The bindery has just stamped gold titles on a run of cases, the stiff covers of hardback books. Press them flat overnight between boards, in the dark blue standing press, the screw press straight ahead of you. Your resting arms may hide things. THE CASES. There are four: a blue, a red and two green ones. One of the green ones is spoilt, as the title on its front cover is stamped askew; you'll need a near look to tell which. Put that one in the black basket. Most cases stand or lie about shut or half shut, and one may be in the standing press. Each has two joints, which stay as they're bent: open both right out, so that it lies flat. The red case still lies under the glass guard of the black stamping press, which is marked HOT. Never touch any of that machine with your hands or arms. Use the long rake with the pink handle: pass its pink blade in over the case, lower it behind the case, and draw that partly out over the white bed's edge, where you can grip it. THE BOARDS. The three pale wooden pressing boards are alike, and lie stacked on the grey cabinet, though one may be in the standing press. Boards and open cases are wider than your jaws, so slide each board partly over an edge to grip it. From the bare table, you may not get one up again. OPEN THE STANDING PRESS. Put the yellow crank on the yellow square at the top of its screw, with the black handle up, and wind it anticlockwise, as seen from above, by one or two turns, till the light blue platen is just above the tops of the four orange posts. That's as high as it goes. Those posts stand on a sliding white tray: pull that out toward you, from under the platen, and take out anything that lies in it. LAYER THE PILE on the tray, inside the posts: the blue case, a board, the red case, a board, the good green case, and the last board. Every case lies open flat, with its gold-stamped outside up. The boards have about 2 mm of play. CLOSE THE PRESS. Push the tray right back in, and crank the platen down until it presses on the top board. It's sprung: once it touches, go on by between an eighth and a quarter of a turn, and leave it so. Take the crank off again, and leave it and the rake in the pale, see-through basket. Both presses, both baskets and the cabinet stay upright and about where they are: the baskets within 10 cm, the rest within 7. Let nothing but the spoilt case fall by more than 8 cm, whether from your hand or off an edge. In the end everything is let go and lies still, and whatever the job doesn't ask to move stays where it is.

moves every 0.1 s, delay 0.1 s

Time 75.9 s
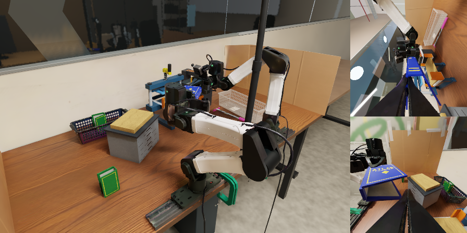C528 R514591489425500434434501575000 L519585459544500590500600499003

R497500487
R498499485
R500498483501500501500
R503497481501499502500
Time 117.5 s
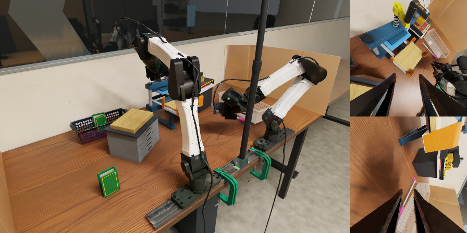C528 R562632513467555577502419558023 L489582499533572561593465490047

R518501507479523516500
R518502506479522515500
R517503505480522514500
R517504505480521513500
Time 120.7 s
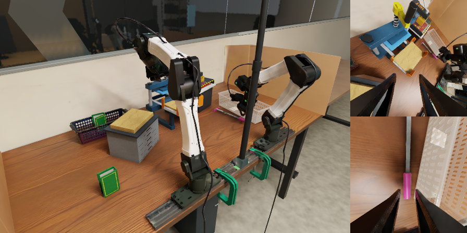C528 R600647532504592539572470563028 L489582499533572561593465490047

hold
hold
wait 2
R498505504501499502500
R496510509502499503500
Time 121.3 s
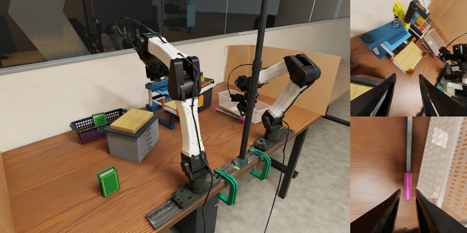C528 R599647533503592540572470563028 L489582499533572561593465490047

R498516507
R501518504
R503516503
R503513503499500499500
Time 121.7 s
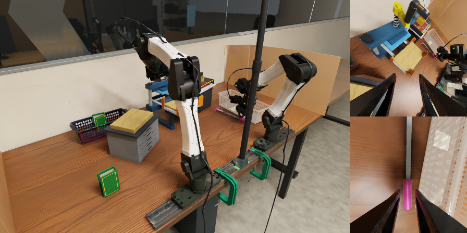C528 R598652536501591541573471562028 L489582499533572561593465490047

R502510503
R502509501
R503508500499500498500
R504509498
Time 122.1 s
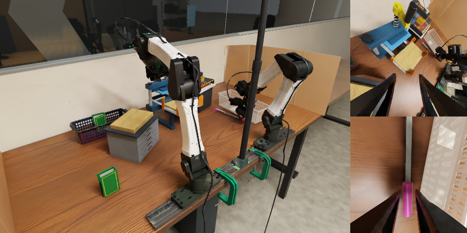C528 R599656537501591541572471563028 L489582499533572561593465490047

R504509499498500498500
R504507499
R502504500
hold
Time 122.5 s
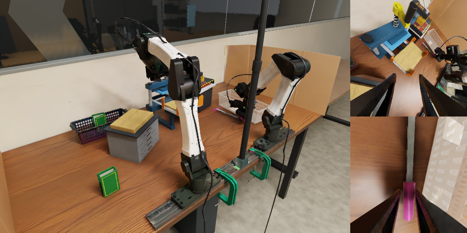C528 R600658536502592539572471563028 L489582499533572561593465490047

hold
hold
R504501497498500498472
R506502494497500496472
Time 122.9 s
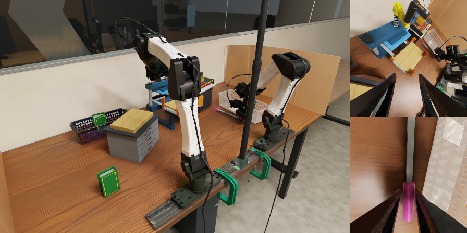C528 R600658536502592539572471563024 L489582499533572561593465490047

R505494489497500497480
R503485485496500498480
R501475485498500499480
R496468491
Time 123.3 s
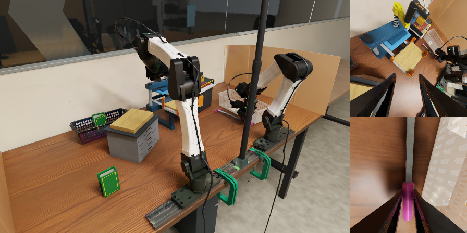C528 R602657531505594534571473565021 L489582499533572561593465490047

R492457499503499503490
R490448506505500504490
R489439515507500505490
R490436517507500506490
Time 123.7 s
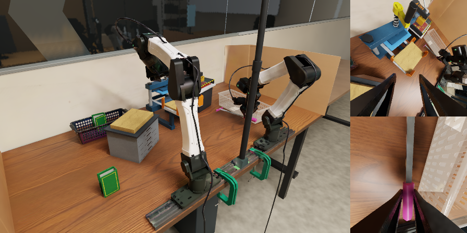C528 R603647527507595529570475566021 L489582499533572561593465490047

R490436521507496506490
R491437522507492506490
R491441528508487504490
R490444533509483503490
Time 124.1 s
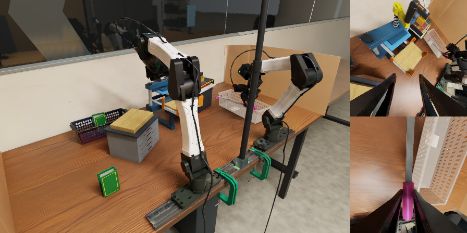C528 R602630532502594533570475567021 L489582499533572561593465490047

R489462527507486502490
R488478517504490501490
R488488509502494501490
R488487510503496501490
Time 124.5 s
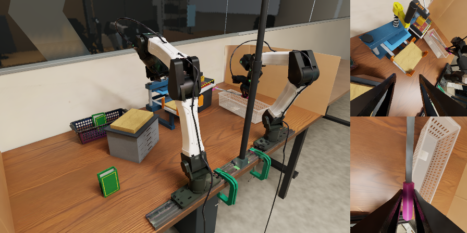C528 R600622539498593536562473574021 L489582499533572561593465490047

R488485511504497502490
R486485511504497502490
R487486510504497502490
R489486509504498502490
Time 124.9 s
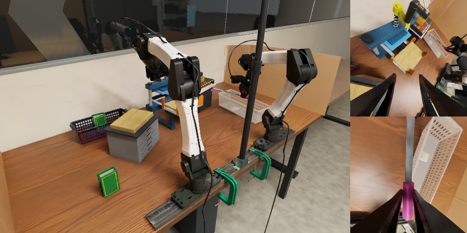C528 R598622540497594535560473575021 L489582499533572561593465490047

R491485508505499502490
R491485507505499502490
R492485507505499502490
R493485507504499502490
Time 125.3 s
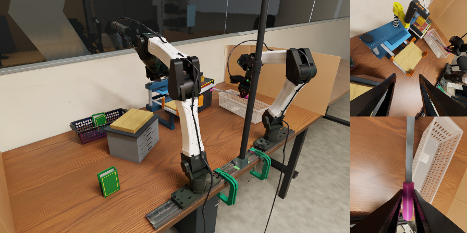C528 R597622541497593536560473576020 L489582499533572561593465490047

R495488505504500502490
R497494502
R498498500
R499498500
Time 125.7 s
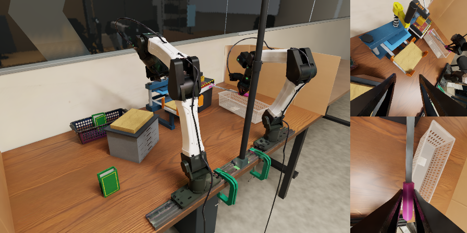C528 R596619542495592538559472575020 L489582499533572561593465490047

R500498500
R500498500
R500498500
R500498500
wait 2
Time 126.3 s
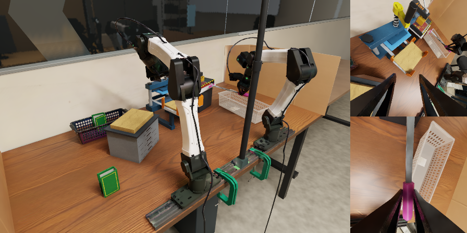C528 R595619542495592539560472575020 L489582499533572561593465490047

hold
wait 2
L514501499508498503500
L528502499516497507500
L543506490516496505507
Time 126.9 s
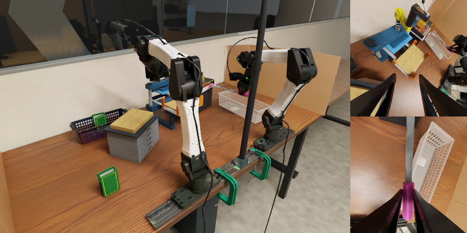C528 R595619542495592539560472575020 L489584502530568567595470488047

L551504485515496503507
L544509485512494501500
L539519490510493499500
L537525495511492499500
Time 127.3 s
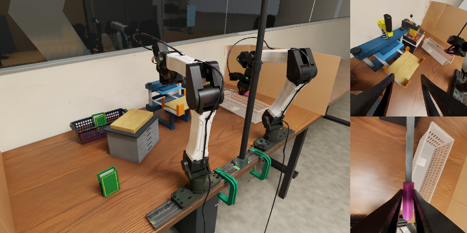C528 R595619542495592539560472575020 L504584500525553581597481483054

L535526496510492499500
L533528497510491498500
L530527500511491499500
L530530501511491499500
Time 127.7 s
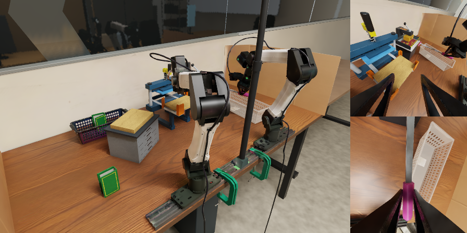C528 R595619542495592539560472575020 L518591501522537590597487482054

L517523499505491498500
L514525500506491499500
L516522505511492500500
L524534506511493500500
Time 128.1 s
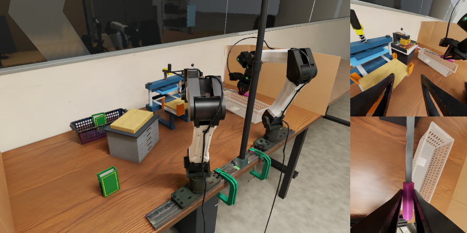C528 R595619542495592539560472575020 L527595503519523596598490483054

L516539504503493499500
L513542505501492500505
L514535508506493500505
L518541509507494501500
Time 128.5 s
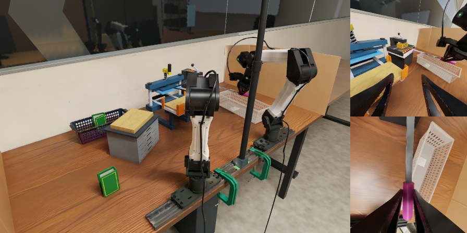C528 R595619542495592539560472575020 L535603506516509598599493484057

L513543505502494502500
L510539504499495503500
L508528503500496503500
L508525503500497503500
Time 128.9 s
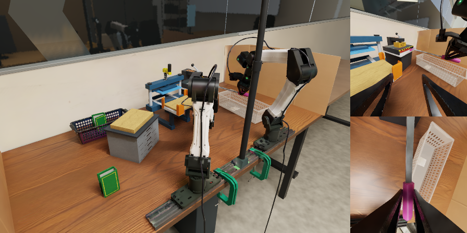C528 R595619542495592539560472575020 L541613510514502599599495486058

L508521503500498503500
L507515503
L506510503
L506505504502499501500
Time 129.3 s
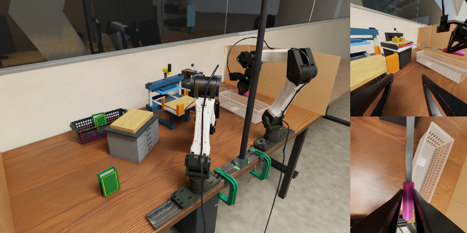C528 R595619542495592539560472575020 L544621511513504599599498487058

L506503504503499501500
L506503504
L506504503
L505502503
